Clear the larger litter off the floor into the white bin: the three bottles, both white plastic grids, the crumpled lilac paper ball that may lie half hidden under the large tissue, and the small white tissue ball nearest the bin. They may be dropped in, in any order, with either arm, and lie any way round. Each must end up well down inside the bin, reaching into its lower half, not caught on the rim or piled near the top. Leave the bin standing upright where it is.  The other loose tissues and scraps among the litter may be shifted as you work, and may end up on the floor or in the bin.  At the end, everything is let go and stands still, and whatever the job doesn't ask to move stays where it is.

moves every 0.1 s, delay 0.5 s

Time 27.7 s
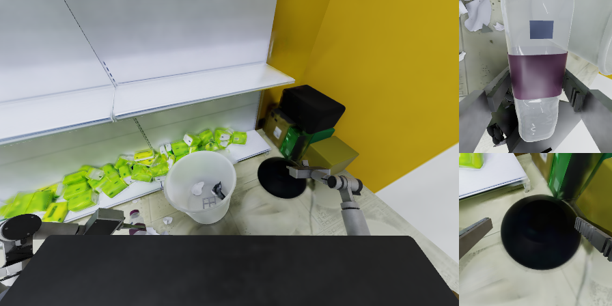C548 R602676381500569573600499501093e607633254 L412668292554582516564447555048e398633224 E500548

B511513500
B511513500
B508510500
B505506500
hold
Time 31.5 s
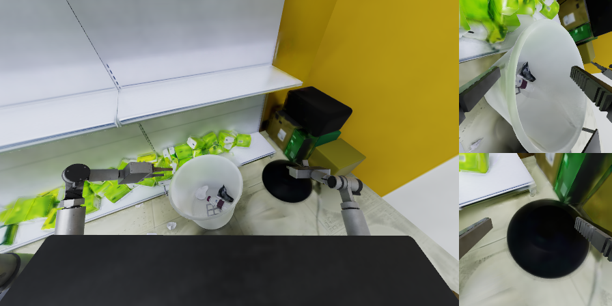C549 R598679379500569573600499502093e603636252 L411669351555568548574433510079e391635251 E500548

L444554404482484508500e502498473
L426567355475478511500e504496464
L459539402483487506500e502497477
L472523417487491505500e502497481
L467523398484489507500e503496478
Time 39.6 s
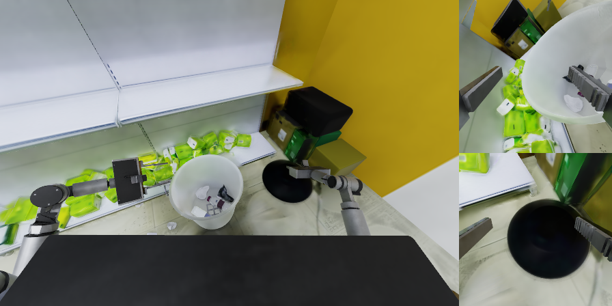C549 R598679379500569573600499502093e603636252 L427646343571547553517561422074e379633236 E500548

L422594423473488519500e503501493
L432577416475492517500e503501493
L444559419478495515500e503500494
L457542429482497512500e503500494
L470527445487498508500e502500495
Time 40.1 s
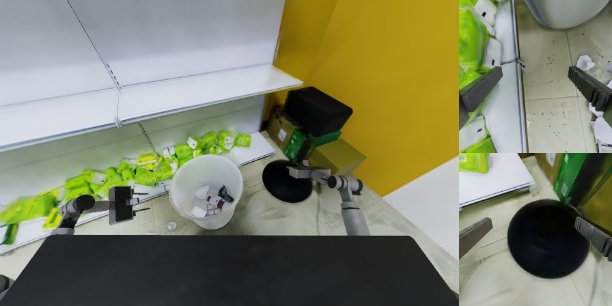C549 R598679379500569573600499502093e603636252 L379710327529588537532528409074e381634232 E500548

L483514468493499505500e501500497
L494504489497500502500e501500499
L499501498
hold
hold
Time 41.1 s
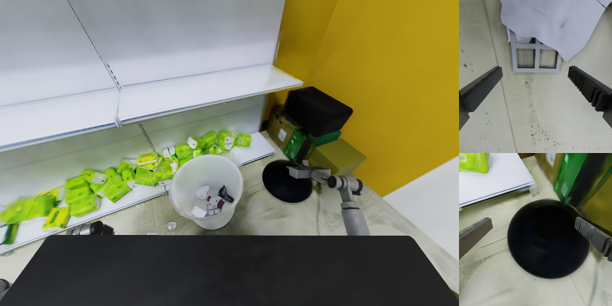C549 R598679379500569573600499502093e603636252 L350741284500600499537499407074e382634229 E500548

L500520500500501500479
L500516502501500500492
L500512501
L500510500
L500508501
L500507501
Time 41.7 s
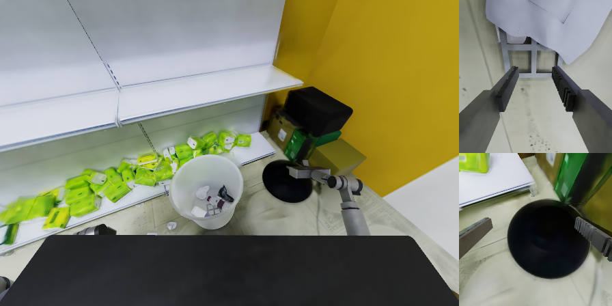C549 R598679379500569573600499502093e603636252 L350750282500600499535499406033e382634232 E500548

L500505501
L500504500
L500504500
L500505500
L499505501
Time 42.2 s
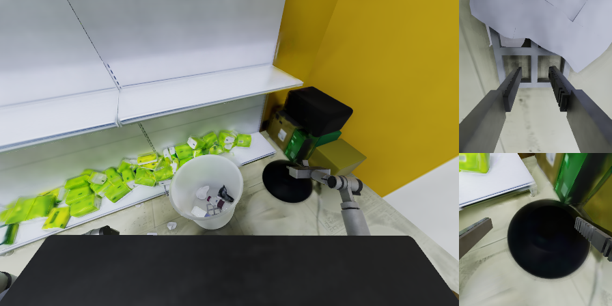C549 R598679379500569573600499502093e603636252 L350755283500600500535500406031e382634236 E500548

L499502501
hold
hold
hold
hold
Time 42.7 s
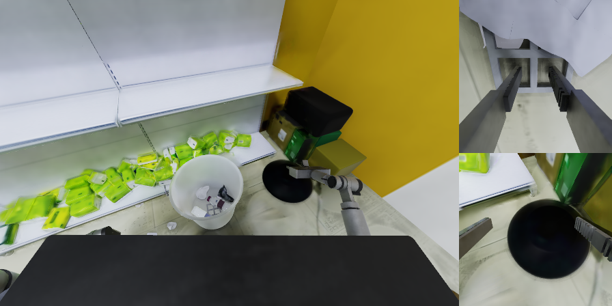C549 R598679379500569573600499502093e603636252 L350758283500600500535500406030e382634238 E500548

L500500500500500500469
L500500500500500500469
L500500500500500500480
L501500500500500500493
L492496501500500504493
L483493501500500507493
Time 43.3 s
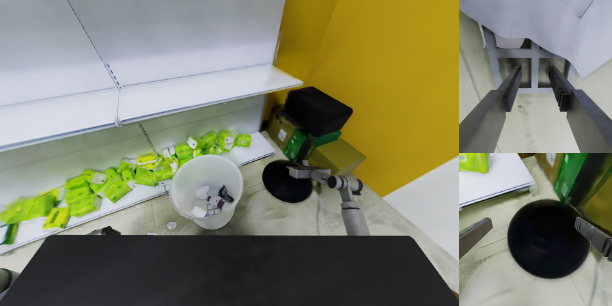C549 R598679379500569573600499502093e603636252 L350758283500600500535500406019e382634239 E500548

L481492501500501508493
L481492499500500509493
L480491500500500509493
L481490501500501508493
L483475501501500512493
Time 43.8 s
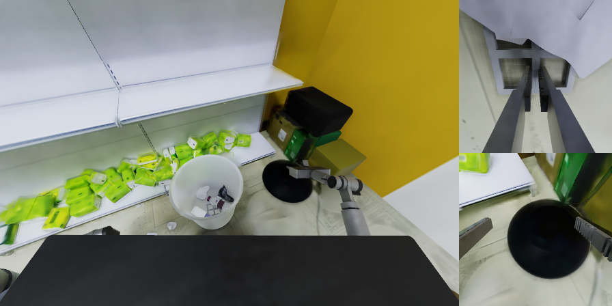C549 R598679379500569573600499502093e603636252 L346756284495600500535502406007e382634238 E500548

L485460500501500515493
L493477497500500508493
L498496497
hold
hold
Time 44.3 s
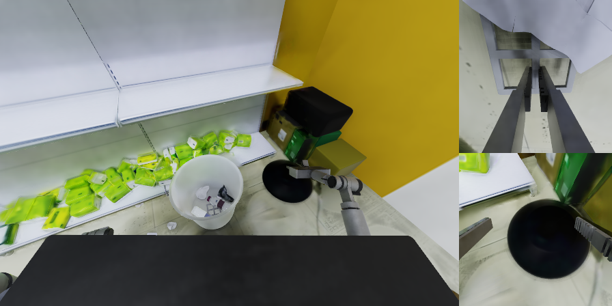C549 R598679379500569573600499502093e603636252 L335746285473596502533511406007e385635233 E500548

L500496503501499500493e499500500
L500485514503494498493e494499502
L502471527506488494493e488497505
L507458537509485491493e484496506
L515447543511486488493e481494507
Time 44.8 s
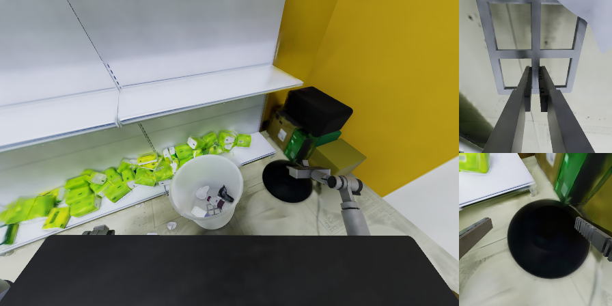C549 R598679379500569573600499502093e603636252 L334742285469595502533513406007e387635228 E500548

L525438544510488485493e478493508
L533432541508491484493e477492510
L540431533507496484493e478491509
L541435522505500486493e480491507
L537445512503503489493e483492507
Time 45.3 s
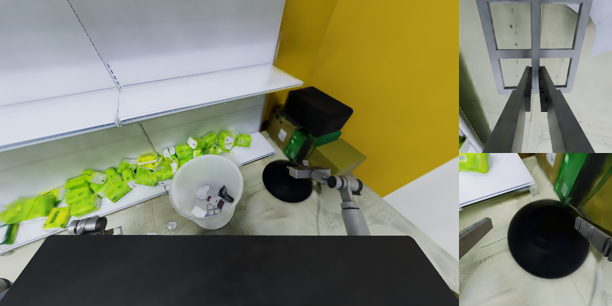C549 R598679379500569573600499502093e603636252 L338725299481598508554517418007e381633230 E500548

L528458504501504493493e488494505
L517475500500503496493e493496503
L506492500e497499500
hold
hold
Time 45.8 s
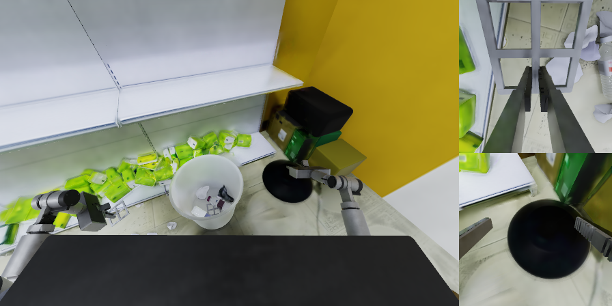C549 R598679379500569573600499502093e603636252 L358690314508598519563510423007e371630234 E500548

hold
hold
L523493515505505496493e503502505
L582471550516518486493e511506519
L644437573528532476493e519508535
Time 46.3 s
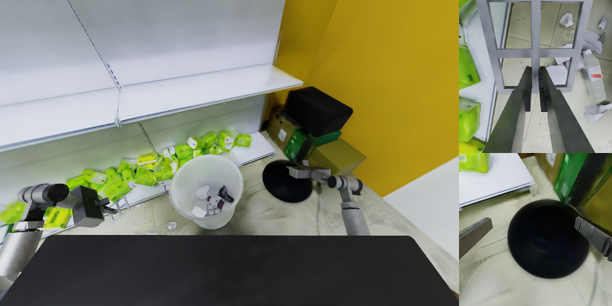C549 R598679379500569573600499502093e603636252 L364683316513597520561508421007e370629239 E500548

L595454544519521484493e513505523
L598438528519521483493e514503525
L633408523526530477493e519503534
L600422508520523482493e516501528
L536469500507508494493e506500511
L506495500
hold
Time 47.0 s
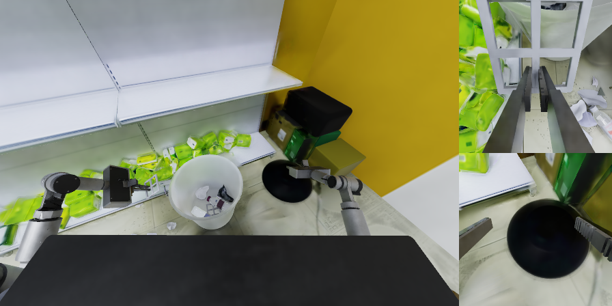C549 R598679379499569573600499502093e603636252 L416658339552577538531525408007e375631247 E500548

hold
hold
L492491500507502502540
L484482499513503505540
L482480498513503506540
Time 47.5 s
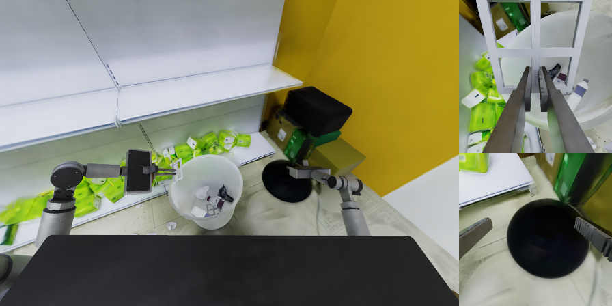C549 R598679379500569573600499501093e603636252 L441638342570560538517538409007e379631255 E500548

L483481498513503506540
L490490499507501504540
L498498500501500501531
L501499500500500500518
L500500500
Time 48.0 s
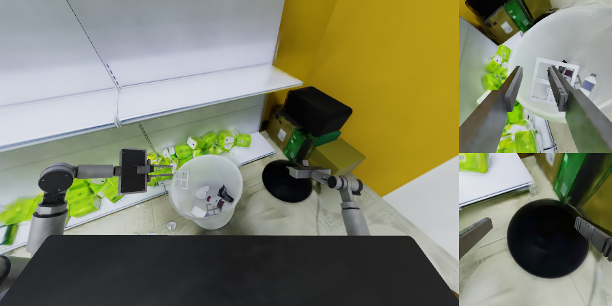C549 R598679379500569573600499501093e603636252 L435631341568558545510554416048e376630253 E500548

hold
hold
hold
L497504503499499500500e501501498
L489516509496493499500e507504493
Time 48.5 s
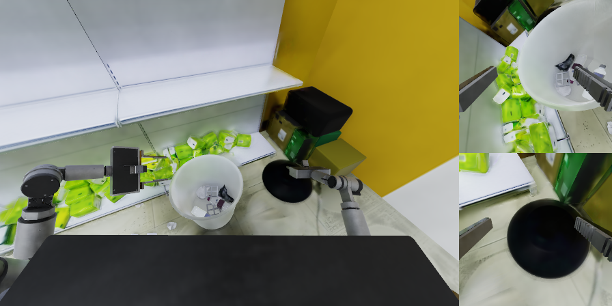C549 R598679379500569573600499501093e603636252 L434629341567558547508557418086e374630252 E500548

L478533515492485498500e514509485
L467552515489480498500e521511479
L457571509485476499500e527513473
L451588496481472501500e531512470
L447601478479471503500e534510466
L448609455476472505500e537507463
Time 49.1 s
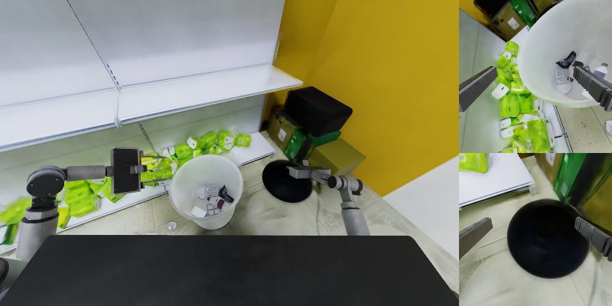C549 R598679379500569573600499501093e603636252 L429636345562560551518552417086e378631248 E500548

L453611431474474507500e539503463
L460606411474477508500e539500462
L470594398474481509500e537496464
L480578392475485509500e534493468
L488561396478489508500e530492472
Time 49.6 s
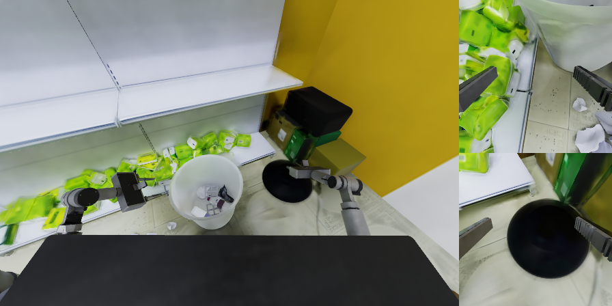C549 R598679379500569573600499501093e603636252 L401686338532581550560524423086e394636232 E500548

L495544410482492506500e525492478
L500528431487495504500e519493484
L501515459492498503500e511495491
L500505485497499501500e504498497
L500500498
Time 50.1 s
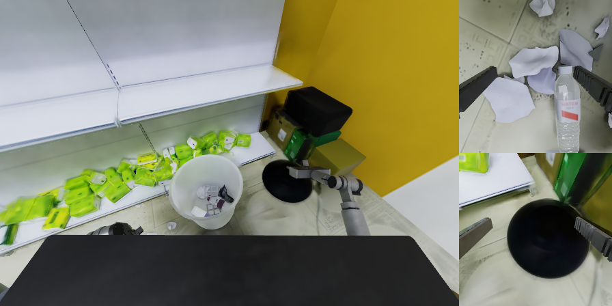C549 R598679379500569573600499501093e603636252 L386733285504599513581504442086e411635216 E500548

hold
hold
hold
L500508499e498501502
L500524498e495503507
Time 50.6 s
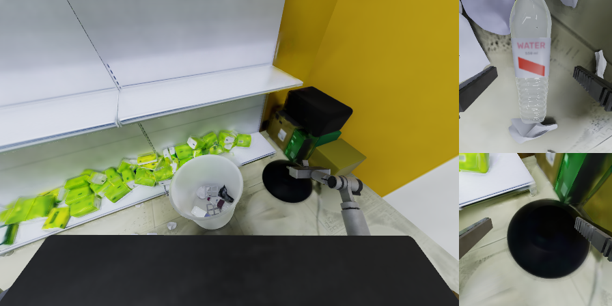C549 R598679379500569573600499501093e603636252 L386741264500600499584500446086e418633210 E500548

L500533496500499500500e493504510
L500526496e494503508
L499510499e497501504
hold
hold
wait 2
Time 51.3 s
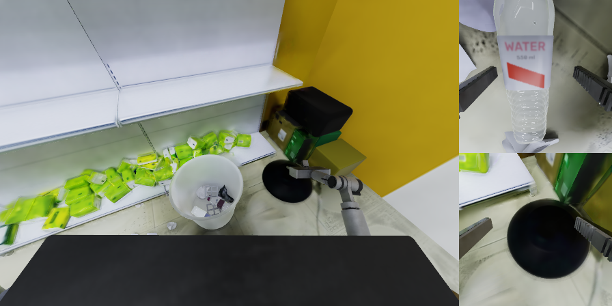C549 R598679379500569573600499501093e603636252 L386752262500600499584499446086e416634212 E500548

L500500500500500500460
L500500500500499500460
L500500500500500500460
L500500500500500500460
L500500500500500500460
L500500500500500500464
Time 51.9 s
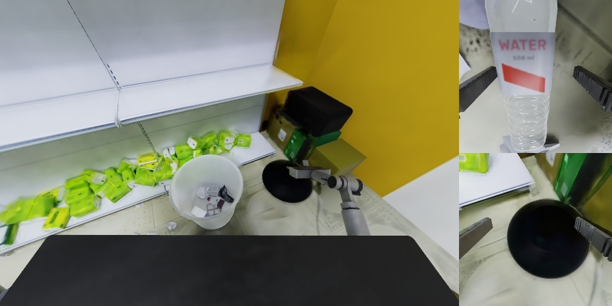C549 R598679379500569573600499501093e603636252 L386752263500600499584500446075e416634213 E500548

L500500500500500500469
L500500500500500500469
L498495497500498499469e502499499
L492481491500496496490e506498496
L487465485501495494490e510496494
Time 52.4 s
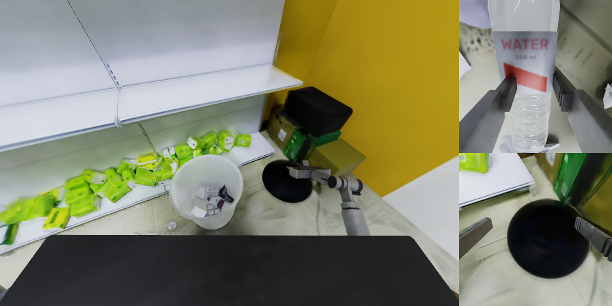C549 R598679379500569573600499501093e603636252 L386752263500600499585500447031e416634213 E500548

L487456483502495493490e513495493
L491458484503497493490e512495494
L495471490503499495490e508497496
L499489496e503499498
hold
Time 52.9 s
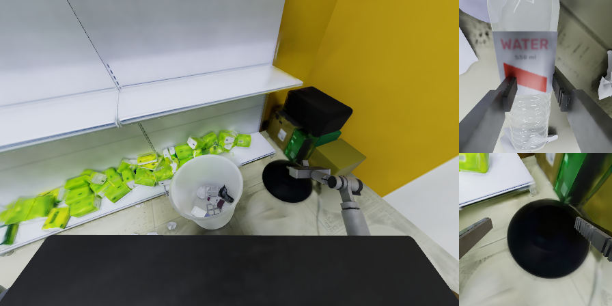C549 R598679379500569573600499501093e603636252 L382744260505600501587496450031e418633212 E500548

hold
hold
hold
L498496518504500500490e497501502
L496482565514502501490e486506509
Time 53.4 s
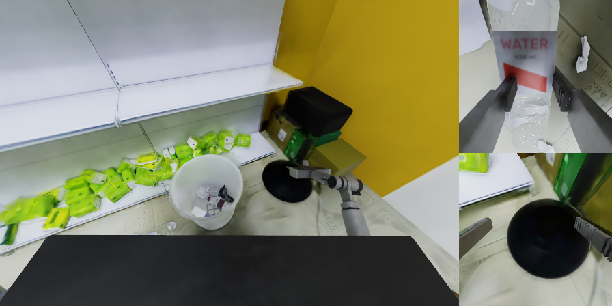C549 R598679379500569573600499501093e603636252 L380732255512599504587491452031e420632211 E500548

L499458620525505500490e473510517
L514427658534508496490e460512527
L513450595521506497490e475507518
L529432592523509495490e472505521
L566380628535516487490e454505534
L547417578522511491490e470502524
L557416549518514491490e470499525
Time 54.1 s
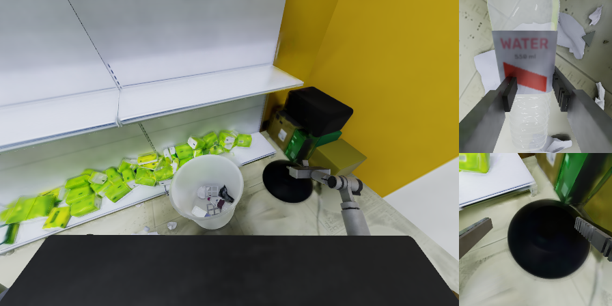C549 R598679379500569573600499501093e603636252 L382714302516592537584506446031e412634216 E500548

L597374548524523484490e456495536
L562419523515515490490e472496523
L557435499510516491490e475493520
L579416484511522487490e467489527
L567428474508520489490e472489525
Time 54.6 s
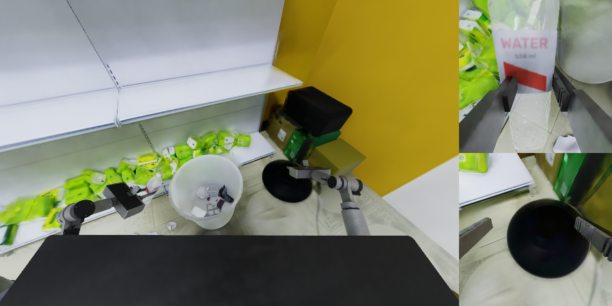C549 R598679379499569573600499502093e603636252 L408669346541564565574519435031e394636230 E500548

L537463479503513495490e484492515
L513487492501505499490e494497506
L502498498
hold
hold
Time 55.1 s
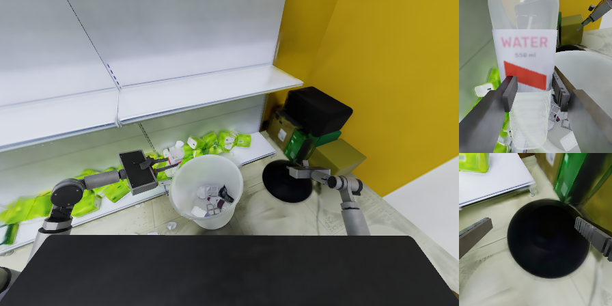C549 R598679379500569573600499501093e603636252 L448623346576535555551521417031e379633243 E500548

hold
L499497502500500500539
L498493505500500500540
L499495503500500500532
L500499501500500500519
L500500500500500500506
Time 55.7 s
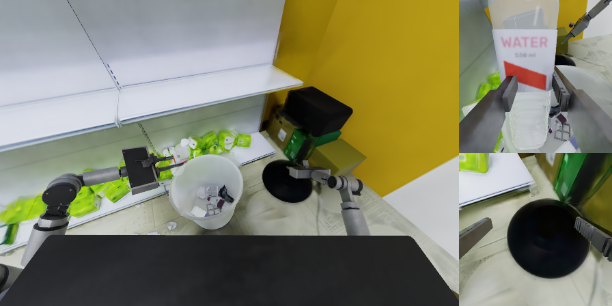C549 R598679379500569573600499501093e603636252 L451619344578533552548522415031e376631246 E500548

hold
hold
hold
L486517507495495501500e503502496
L448560520480483504500e511505490
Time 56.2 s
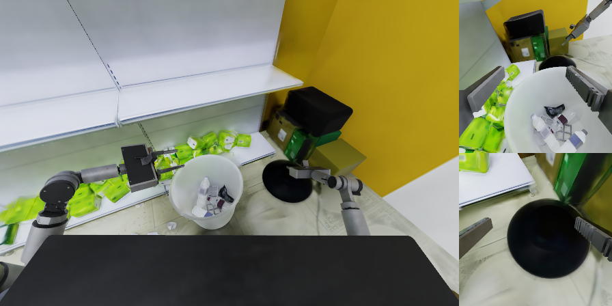C549 R598679379500569573600499501093e603636252 L451617345578533552547522415069e375631248 E500548

L409605518464470507500e519508485
L392624494456464506500e523509482
L405612467459466503500e522507482
L442572464472477501500e515505487
L480527483489492500500e506502495
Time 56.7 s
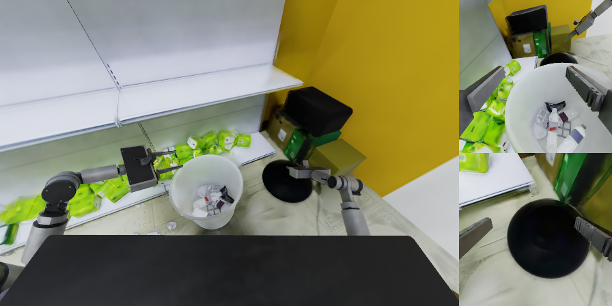C549 R598679379500569573600499501093e603636252 L440629349571543556557512419069e378632246 E500548

L497504498
hold
hold
hold
L498505501e503501500
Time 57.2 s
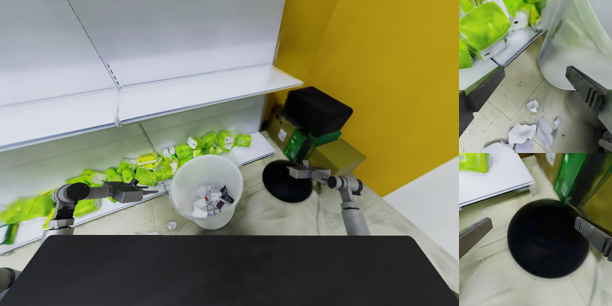C549 R598679379500569573600499502093e603636252 L401676339541579546588478459069e386635240 E500548

L492520502499499503500e509502502
L487539503496498507500e516504506
L485555500493499510500e523504510
L488566493491501512500e529504512
L496573485490505513500e533503513
L505573478488510514500e535501514
L515568471487514514500e535499516
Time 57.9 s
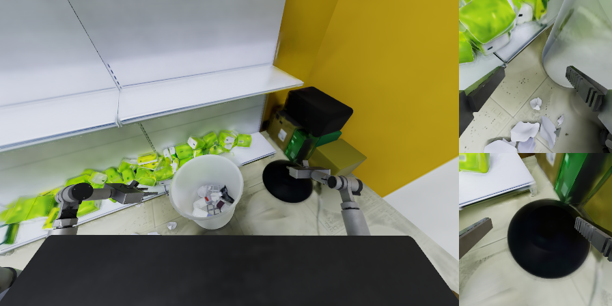C549 R598679379500569573600499501093e603636252 L397685340536582544590481461069e391636241 E500548

L522559470488518512500e534498514
L527548471489520510500e530496514
L527535477492519508500e526496511
L523524482494515505500e520496508
L514513490496509503500e511497506
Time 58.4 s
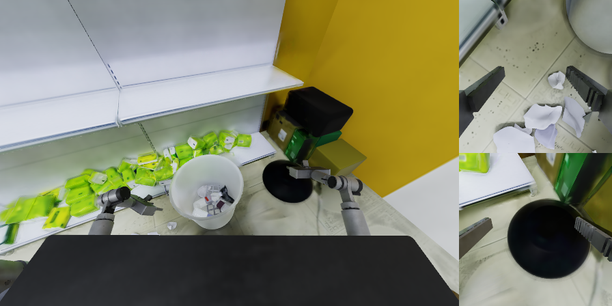C549 R598679379500569573600499501093e603636252 L398726328516597519584496446069e408637249 E500548

L505504497499504501500e504499502
hold
hold
hold
hold
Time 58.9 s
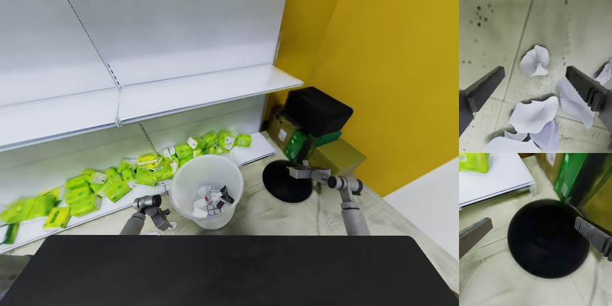C549 R598679379500569573600499501093e603636252 L409741318508600503567497426069e418635253 E500548

L501504502e498500503
L502514504e494499510
L503524506e490497516
L501528506e487496521
L497528503e486495521
L495523499e487495518
L496513499e492496511
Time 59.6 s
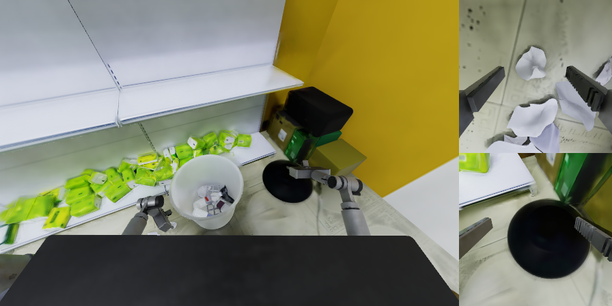C549 R598679379500569573600499501093e603636252 L410744319509600503567497426069e418635256 E500548

L498504500e497498505
hold
hold
hold
hold
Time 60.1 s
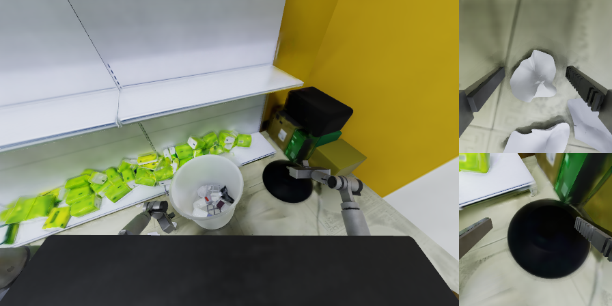C549 R598679379500569573600499501093e603636252 L409757320509600504567497425069e413633264 E500548

L500500500500500499495
L500500500500500499495
L500500501500500500494
L500500500500500500494
L500500500500500500494
L500500500500500500494
L500500500500500500494
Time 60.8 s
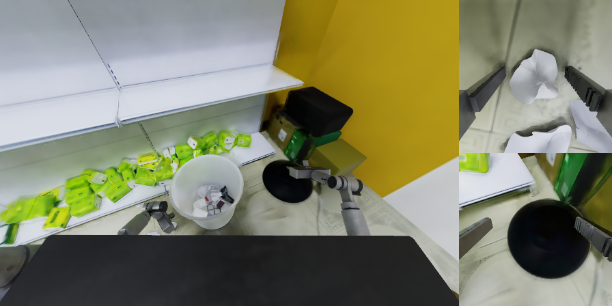C549 R598679379500569573600499501093e603636252 L409757320509600504567497426065e412633264 E500548

L500500500500500500494
L500500500500500500494
L500500500500500500494
L500500500500500500494
L500500500500500500494
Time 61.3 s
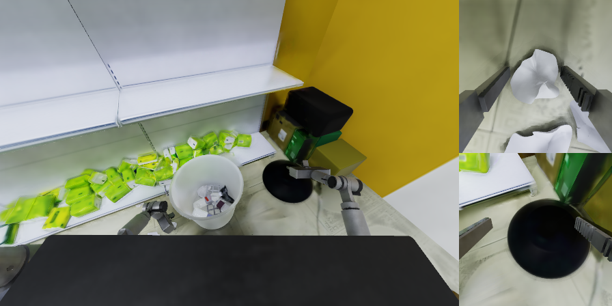C549 R598679379500569573600499501093e603636252 L409757320509600504567497425055e412633265 E500548

L500500500500500500494
L500500500500500500495
L499498500500500500495e499500500
L496494502499499498507e496501499
L492488504499499496500e492501499
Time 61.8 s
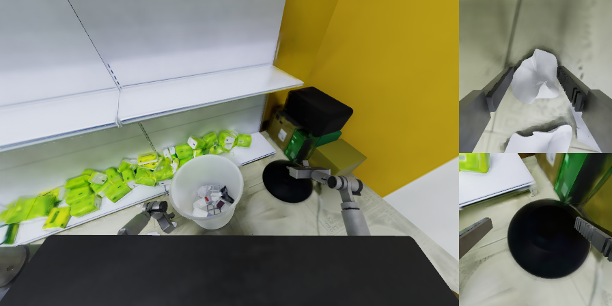C549 R598679379500569573600499501093e603636252 L409757320509600504567497425048e412633265 E500548

L490480506500499494500e490502495
L491472509501500492500e487503493
L493465510502502489500e483502493
L496456512503505487500e481502493
L500446514506508486500e480501492
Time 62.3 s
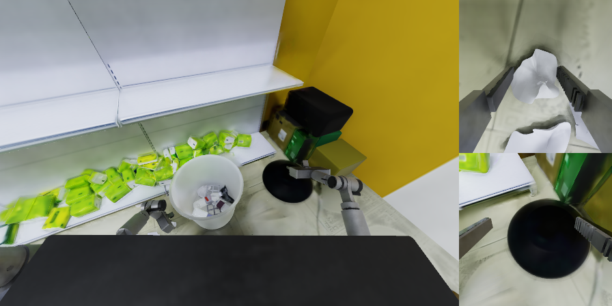C549 R598679379500569573600499501093e603636252 L407754321512599503567494426048e410633264 E500548

L505437512509512484500e479501490
L508430508512516484500e478500490
L511424502514520485500e479500490
L511423494515524487500e479499491
L511425486516526490500e480498492
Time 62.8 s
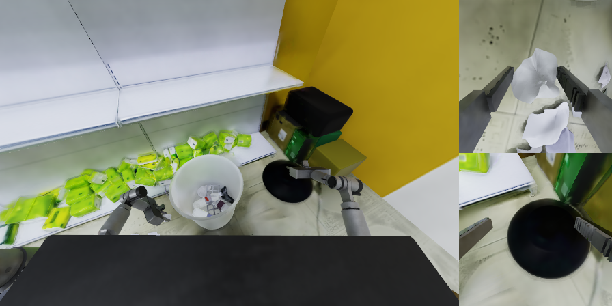C549 R598679379500569573600499501093e603636252 L405732328534594507559485420048e401634261 E500548

L510432478516527492500e482498491
L509441472515527494500e483497492
L506451470514524496500e485498493
L504463472511520497500e489498494
L502474478508516498500e491498497
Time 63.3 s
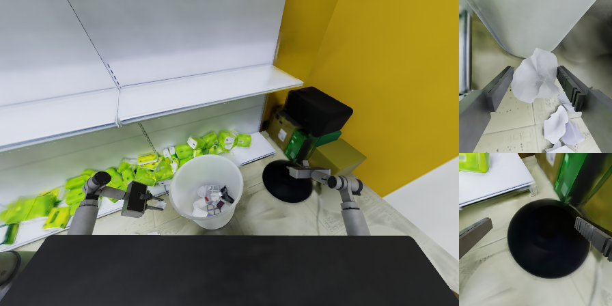C549 R598679379500569573600499501093e603636252 L411691328561578510518499402048e390633256 E500548

L501486487504509500500e495499499
L500496495501503500500e498500499
hold
hold
hold
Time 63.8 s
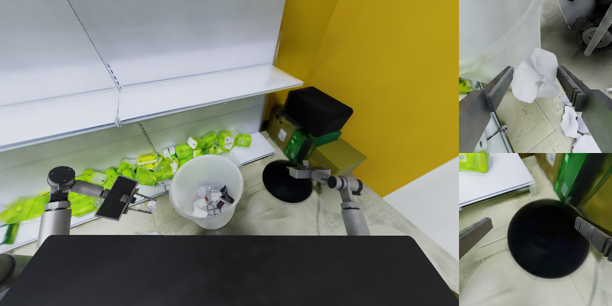C549 R598679379500569573600499501093e603636252 L414666313570572500477522405048e383632253 E500548

hold
L518490518509506501500e512501513
L560461557531519502500e539499543
L589428582547527502500e559491564
L573428564539521502500e549486553
L531465526517508501500e521492523
L505494504
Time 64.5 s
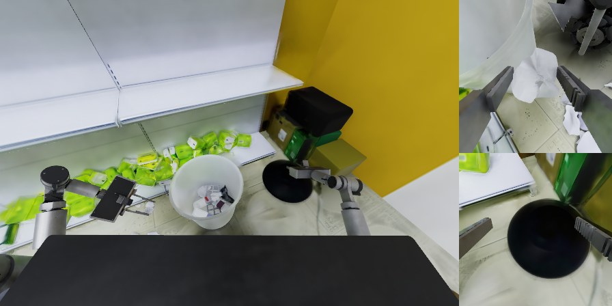C549 R598679379500569573600499502093e603636252 L421661318568573502466534412048e388631259 E500548

hold
hold
hold
hold
L495494500505500501538
